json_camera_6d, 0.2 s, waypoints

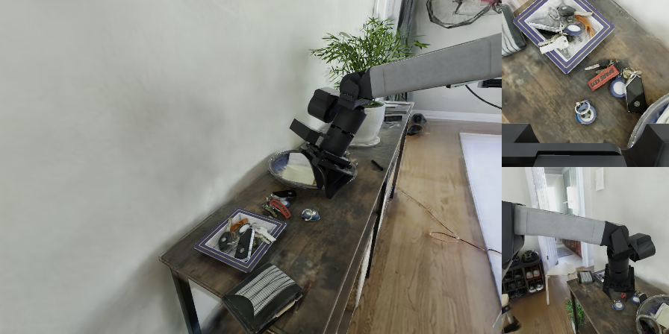R 184 55 605, -41 86 30, -20 -41 89, 47. Camera 393, -7 -90 -43
{"arm": {"position": [0.184, 0.055, 0.605], "rotation": [-0.890, -0.302, -0.342, -0.203, -0.409, 0.890], "gripper": 0.047}}

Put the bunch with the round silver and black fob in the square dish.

{"arm": {"position": [0.189, 0.054, 0.606], "rotation": [-0.870, -0.296, -0.394, -0.264, -0.394, 0.880], "gripper": 0.052}}
